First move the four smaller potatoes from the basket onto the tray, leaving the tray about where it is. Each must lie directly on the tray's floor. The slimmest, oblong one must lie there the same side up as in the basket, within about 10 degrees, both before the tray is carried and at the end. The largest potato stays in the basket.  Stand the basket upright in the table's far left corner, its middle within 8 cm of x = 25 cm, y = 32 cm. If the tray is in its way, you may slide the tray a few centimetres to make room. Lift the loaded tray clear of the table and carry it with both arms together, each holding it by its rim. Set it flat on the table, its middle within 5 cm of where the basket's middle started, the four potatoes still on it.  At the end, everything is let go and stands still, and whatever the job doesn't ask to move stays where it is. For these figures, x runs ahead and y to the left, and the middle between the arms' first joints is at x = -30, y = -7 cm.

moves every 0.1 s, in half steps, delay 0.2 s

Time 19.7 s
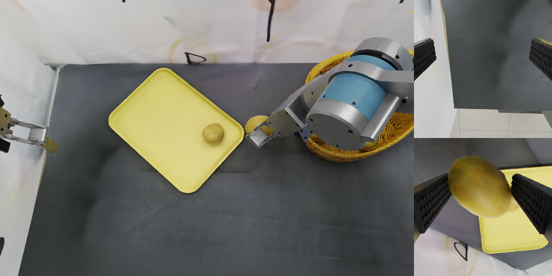C571 R510667308472595515429490430059e576528254 L401650296498600498600502493091e380618253

R384514506505494512490e485588517
R393510514505498512490e485588513
R406510523505502512490e483588508
R422510531507508511490e482586502
R441510537505514510490e484584497
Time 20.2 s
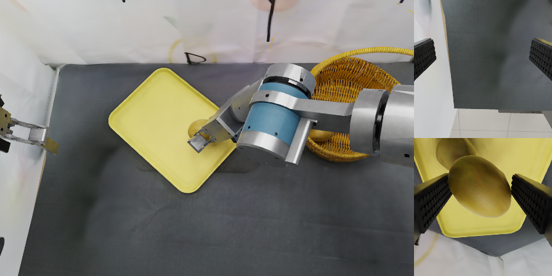C571 R480671310461591517435487425059e572550258 L401650296498600498600502493091e380618253

R459514540505516506490e481580494
R477520540502520504490e481574490
R491524539500520504490e483568487
R503528536500522502490e485560485
R513530529500522500490e485552485
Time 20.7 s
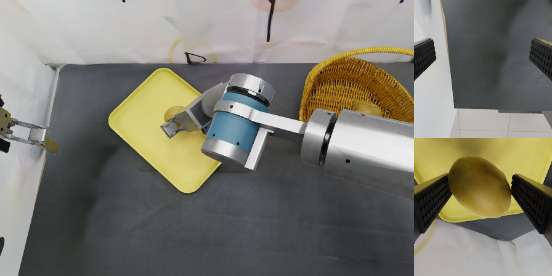C571 R468674321459587527426485435059e567570257 L401650296498600498600502493091e380618253

R516530523498518498490e487544485
R520528518498514498490e489534487
R513520511498510500490e495524490
R510512505500506500490e497514494
R504506502e498506498
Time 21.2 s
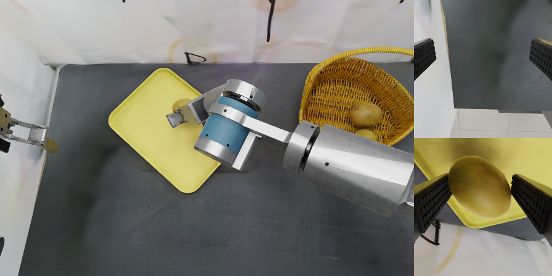C571 R471681328464587533416485448059e564582254 L401650296498600498600502493091e380618253

hold
hold
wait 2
R500510500
R500520500
R500526500
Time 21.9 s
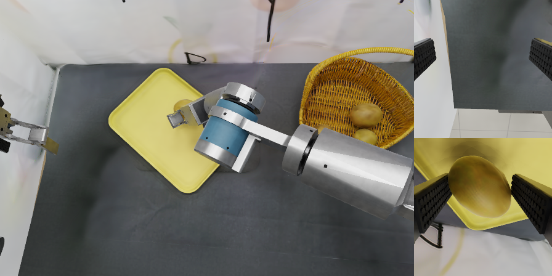C571 R471682328465587533415485450059e564584253 L401650296498600498600502493091e380618253

R498524498
R500518500
R500510500
R498504500500500500514e493512493
R498500498500500500514e495512494
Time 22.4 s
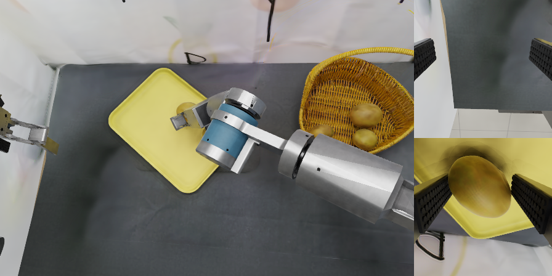C571 R472688328465587533415485450059e562587252 L401650296498600498600502493091e380618253

R500500498498500500513
R502500500500500500505
hold
hold
hold
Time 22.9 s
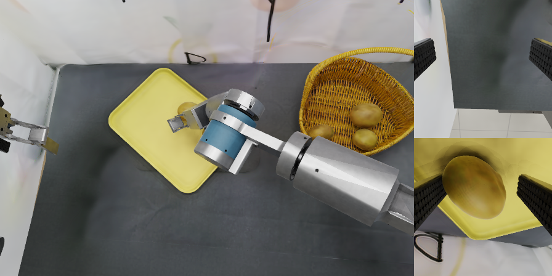C571 R471688328464587533415484450071e562588251 L401650296498600498600502493091e380618253

R505482493
R513462487
R521438488500502498500
R525420488500504496500
R521410492503512494486
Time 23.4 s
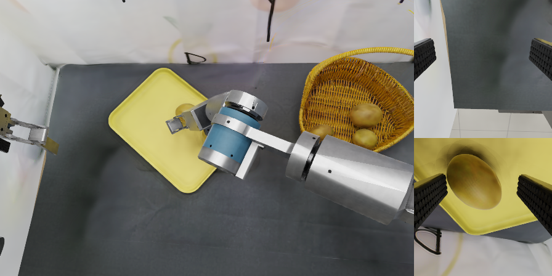C571 R472682325464587533415484450071e566586253 L401650296498600498600502493091e380618253

R516408495505518491486e505460512
R510408495505522490490e480460504
R505408493505526490500
R503422492505522490500
R501438492503518492500
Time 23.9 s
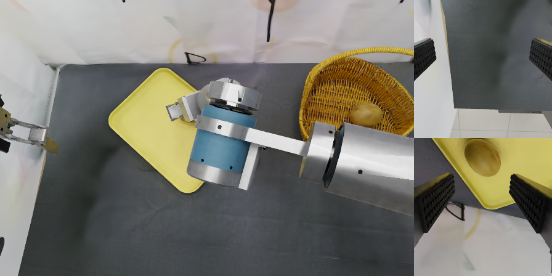C571 R478660323477589540407492465057e570575257 L401650296498600498600502493091e380618253

R500468496502508496500
R500490500
hold
hold
hold
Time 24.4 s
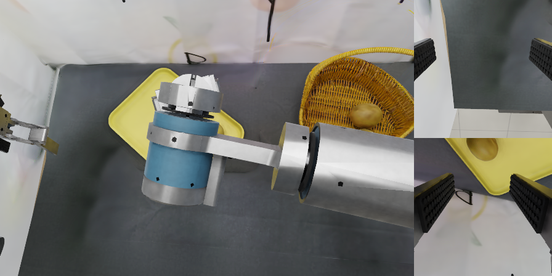C571 R477649322484589543404496473057e564568256 L401650296498600498600502493091e380618253

hold
R510502499500502498500e504494502
R542510494499506494500e523478508
R589524488499512490500e550458516
R647540481498520482500e572440518
R702552470494528476500e583426513
R745554458492534473500e589416506
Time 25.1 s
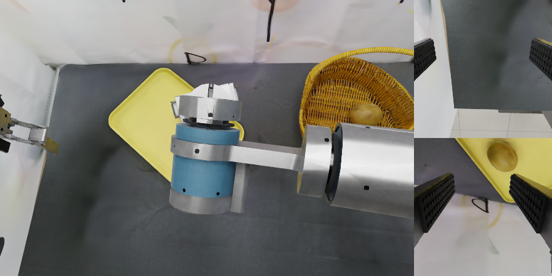C571 R490653319492590543402501480057e570562258 L401650296498600498600502493091e380618253

R768548446489542471500e586414496
R759532437490544473500e575422489
R715516439492536479500e561438486
R637506458495524486500e539462490
R553500483497510494500e514486497
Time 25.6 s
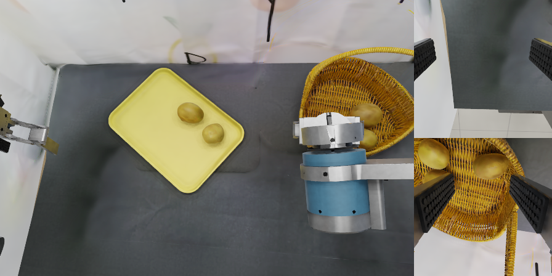C571 R553665306528591532404524514057e590543259 L401650296498600498600502493091e380618253

R510500497
hold
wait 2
R502510504
R507520509
R505516506
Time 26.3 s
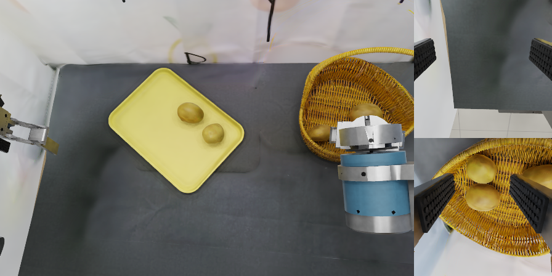C571 R566666302534590528407529521057e595539258 L401650296498600498600502493091e380618253

R504518504
R507522507
R507516505
R507518505
R507524505
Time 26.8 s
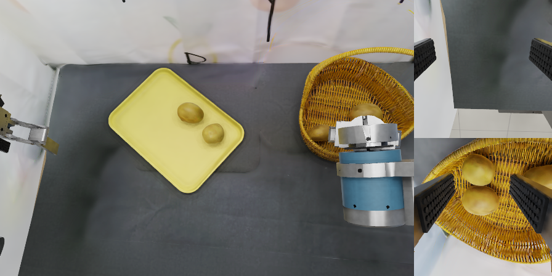C571 R567671304534590528406528521057e595543258 L401650296498600498600502493091e380618253

R509526507
R511526507e510526503
R511526507e512528503
R509526505
R511526507
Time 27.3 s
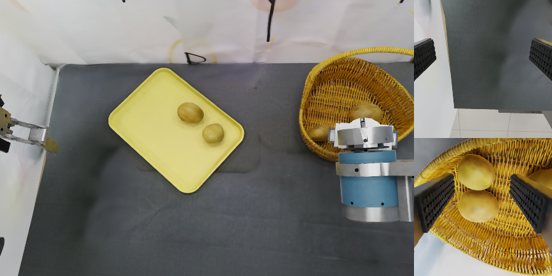C571 R569677306534590528406529520057e595548259 L401650296498600498600502493091e380618253

R511526507
R513526507
R513524507
R513524507
R513524507
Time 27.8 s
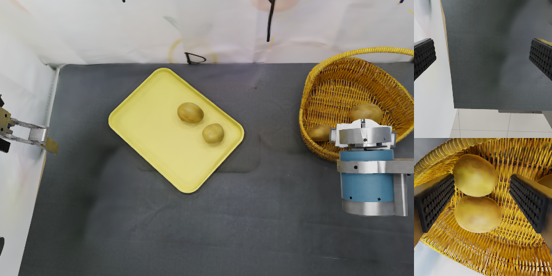C571 R571683308534590528406529520057e596553260 L401650296498600498600502493091e380618253

R504518504
R502510502
R500504502
R500502500500500500460
R500502500500500500460
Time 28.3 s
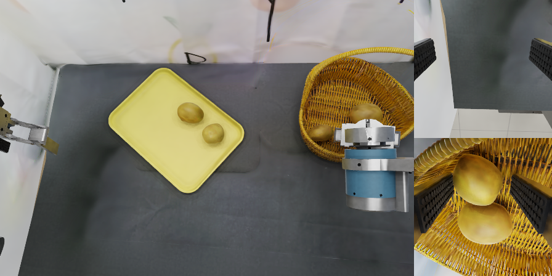C571 R575688309534590527407529521058e597556260 L401650296498600498600502493091e380618253

R498500500500500500460
R500500500500500500460
R500500500500500500460
R484474495500498500490
R467448493
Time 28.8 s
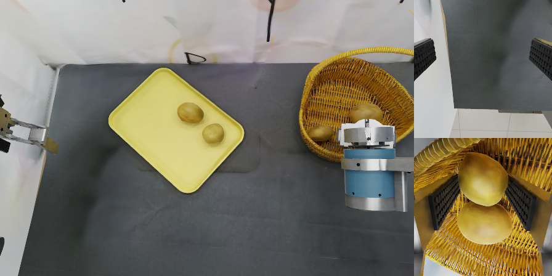C571 R575688309534590528407529521046e597555260 L401650296498600498600502493091e380618253

R452432500498484500490
R444428503496470500490
R444434507494466503490
R447440509494466503490
R449444509494466501490
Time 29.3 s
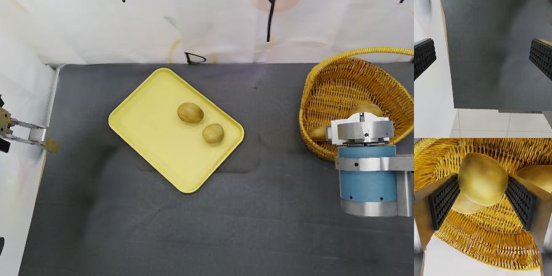C571 R564674309529591530405529505046e595546259 L401650296498600498600502493091e380618253

R451448508494466501490
R450450506494466501490
R450452506494466501490
R450452506492466503490e505484493
R450452506492466503490
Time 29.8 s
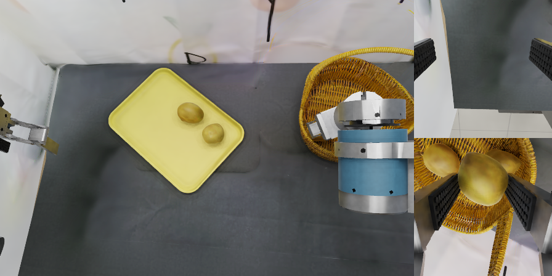C571 R550660310519593532408528471046e595537257 L401650296498600498600502493091e380618253

R452454506494468501490
R452454506494468501490
R454458506494468501490
R456462504494470503490
R476478500496484502490
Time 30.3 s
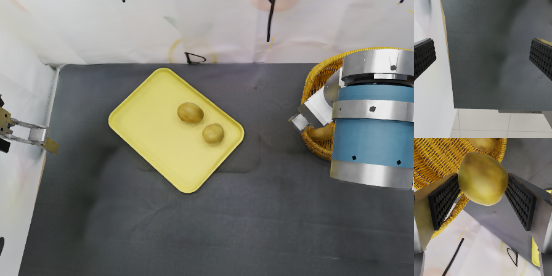C571 R537649312507595530423524441046e595533255 L401650296498600498600502493091e380618253

R494494501
hold
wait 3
R492504503500498500490e494504503
R467516509502490502490e485520507
R433532518503478506490e475542514
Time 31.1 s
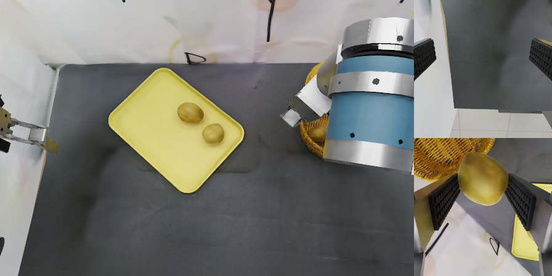C571 R531644312503596528429522433046e594533255 L401650296498600498600502493091e380618253

R401550521503466508490e464564519
R380562523505460510490e454582520
R363570516507454511490e447594517
R354574509509452511490e443602509
R352574501511454511490e438606500
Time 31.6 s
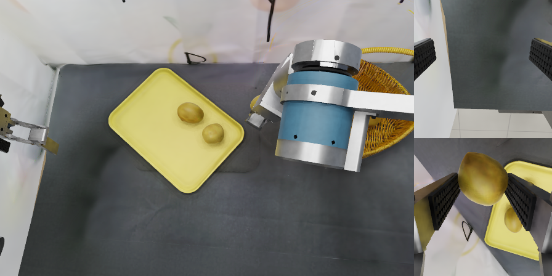C571 R510656318489594531449522417046e587547259 L401650296498600498600502493091e380618253

R353574491513454511490e437606492
R364570482513456511490e440600481
R379564475513462509490e444592475
R397556473511468507490e447578473
R415546471509474505490e455562472
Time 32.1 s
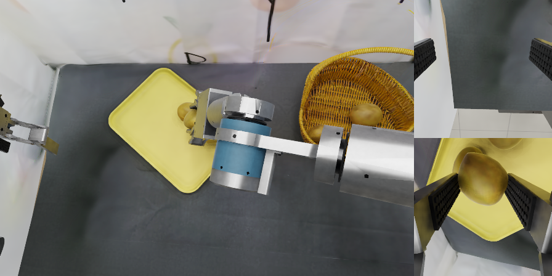C571 R473674318467589533486530406046e572572258 L401650296498600498600502493091e380618253

R440534477508482503490e468546477
R465520485504490502490e483528485
R487508493e493510495
R498502496
hold
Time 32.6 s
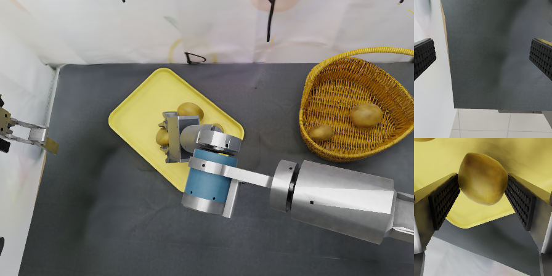C571 R457683312459585531502535406046e563586252 L401650296498600498600502493091e380618253

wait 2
R500512500
R500522500
R498524500
R498524500
R500518500e499528488
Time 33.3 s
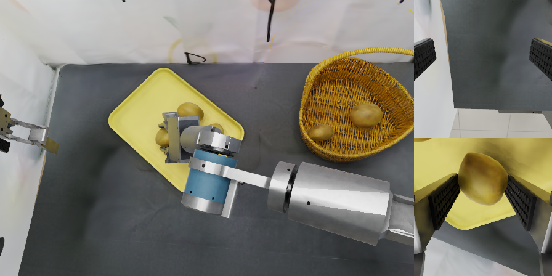C571 R457685313458585532501535407046e562587251 L401650296498600498600502493091e380618253

R500510498e503526490
R500506498500500502514
R500502500500500500514
R500500500500500500513
R500500500500500500505
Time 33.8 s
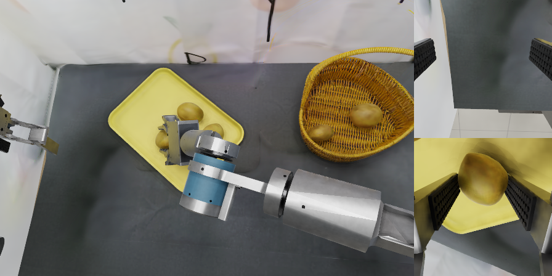C571 R456688313458585532502536407050e561591249 L401650296498600498600502493091e380618253

hold
hold
hold
R513476493
R525454488
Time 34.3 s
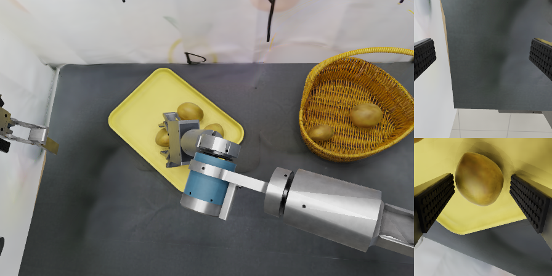C571 R456688313458585532502536407057e562591250 L401650296498600498600502493091e380618253

R546432494500496498500
R558416499500494498500
R565410506498486496490
R569412512495478494490e570448522
R572412516493474495492e562448517
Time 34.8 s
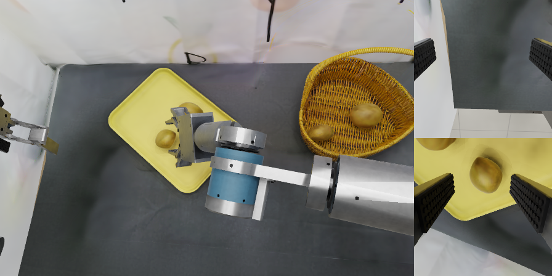C571 R465673309457586529507535407057e575583256 L401650296498600498600502493091e380618253

R574414515493470495500
R572418514491468495500
R569422512491468495500
R563424508491468495500
R563426506491468493500
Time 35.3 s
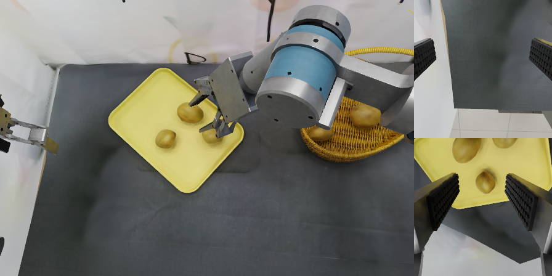C571 R484652312457589512536529411048e587569260 L401650296498600498600502493091e380618253

R554436501493472493500
R544444496493474495500
R524470498496486498500
R504492500
hold
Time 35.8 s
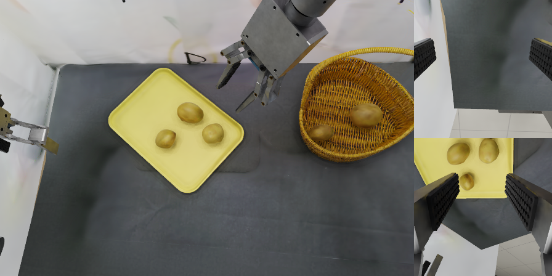C571 R499636314461592495560521423048e585558260 L401650296498600498600502493091e380618253

hold
hold
R500500498e500498500
R497504494e502494500
R495512490502496500500e504488500
R495518486e506482499
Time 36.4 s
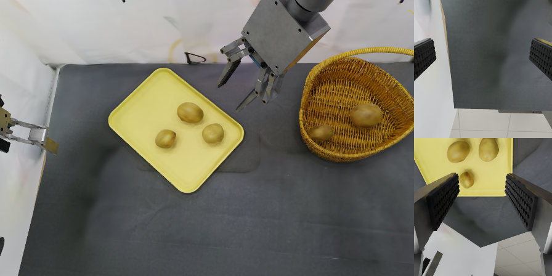C571 R499635313461592495560521423048e585557260 L401650296498600498600502493091e380618253

R496526480500496498500e508478499
R504532476e510474497
R512538473498500498500e516468497
R524544472496504496500e516464497
R536550475493506495500e516460495
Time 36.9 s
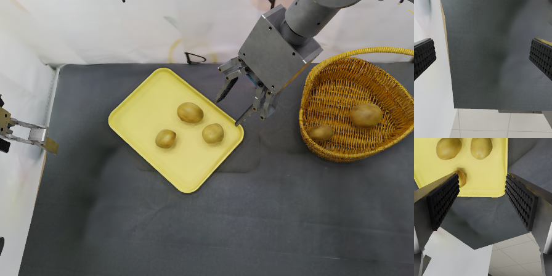C571 R498642308462592493563521425048e588552260 L401650296498600498600502493091e380618253

R550552477493510495500e515456493
R565552484493516495500e519452492
R579552489493520493500e519452490
R590546500495524492500e517452488
R599540507497528492500e517452486
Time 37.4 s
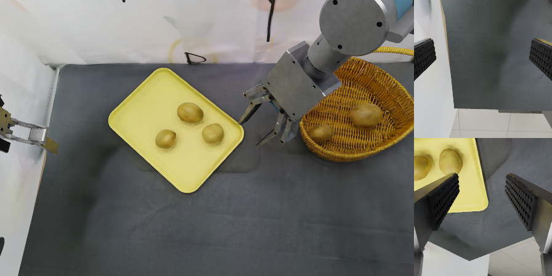C571 R510655302465593492556513418048e592541258 L401650296498600498600502493091e380618253

R606532515497532492500e515454487
R608524520499532492500e511458487
R604518523501530492500e509460485
R596512523503528494500e507466487
R582506521503524494500e507472489
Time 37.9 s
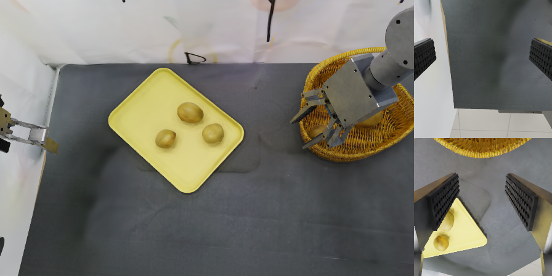C571 R537664305471596498533508406048e595530255 L401650296498600498600502493091e380618253

R562502517504518496500e503480492
R537500511502510498500e502488496
R516500505e500496498
hold
hold
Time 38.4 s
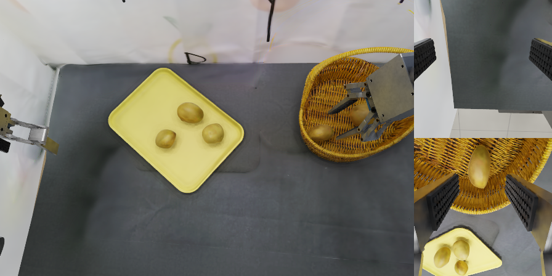C571 R553666309475597505518509402048e597524253 L401650296498600498600502493091e380618253

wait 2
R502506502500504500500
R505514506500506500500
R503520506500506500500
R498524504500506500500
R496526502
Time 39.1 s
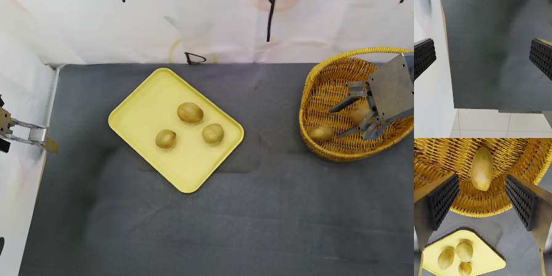C571 R554667310475597506515510402048e596525253 L401650296498600498600502493091e380618253

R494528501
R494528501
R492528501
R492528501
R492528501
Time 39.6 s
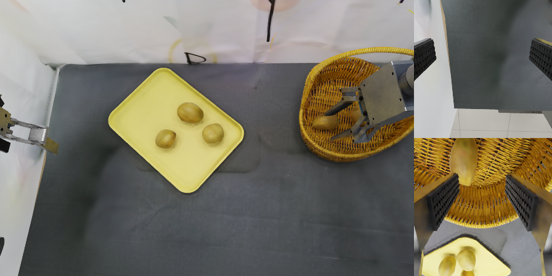C571 R552674311475596506513510401048e595530255 L401650296498600498600502493091e380618253

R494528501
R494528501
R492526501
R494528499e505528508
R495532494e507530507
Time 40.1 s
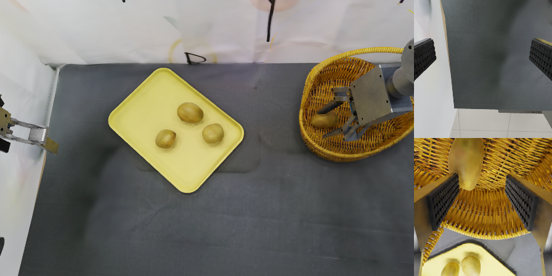C571 R550679315474596509512513402049e593535257 L401650296498600498600502493091e380618253

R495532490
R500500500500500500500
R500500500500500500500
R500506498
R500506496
